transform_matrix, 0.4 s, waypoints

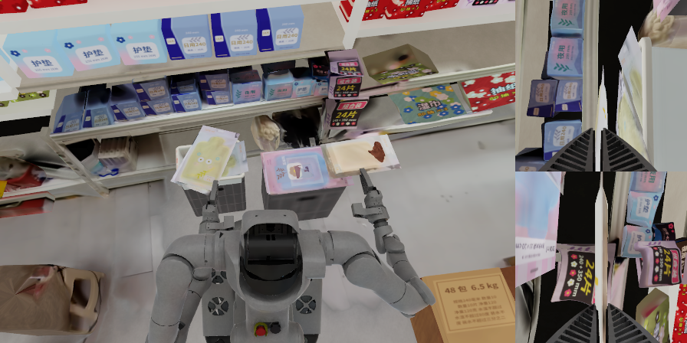R 452 -462 569, 99 12 -1, 0 9 100, 7. L 398 193 586, 100 -7 0, 0 -1 -100, 6. Camera -197 41 1818, 47 -2 -88, -3 -100 1
right matrix: -0.115 -0.002 0.993 0.452 0.990 0.086 0.115 -0.462 -0.085 0.996 -0.007 0.569; gripper: 0.007
left matrix: -0.075 0.003 0.997 0.398 -0.997 -0.006 -0.074 0.193 0.006 -1.000 0.003 0.586; gripper: 0.006

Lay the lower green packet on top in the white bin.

right matrix: -0.102 -0.014 0.995 0.455 0.984 0.148 0.103 -0.464 -0.149 0.989 -0.002 0.517; gripper: 0.000
left matrix: -0.039 0.004 0.999 0.398 -0.999 0.004 -0.039 0.202 -0.004 -1.000 0.004 0.546; gripper: 0.000
